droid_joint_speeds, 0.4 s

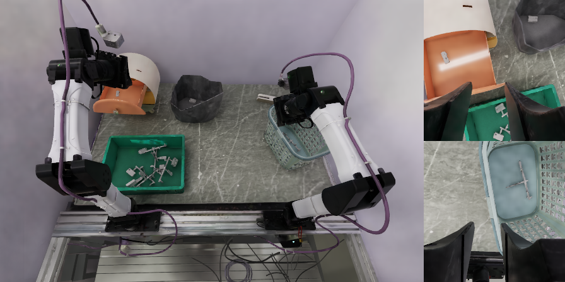R joints 12 84 91 -67 8 -2, 318 -267 254, 51 -4 -86, 16 -98 14, 37. L joints 8 94 112 -57 17 15, 421 320 351, 78 -20 -60, -25 -97 -1, 45. Camera -125 37 852, 51 -4 -86, -1 -100 4

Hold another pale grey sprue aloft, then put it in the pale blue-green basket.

[0.84, 0.49, 0.78, -0.40, 0.21, 1.14, 0.59, 0.00, -0.01, 0.00, -0.01, 0.00, -0.01, 0.51]
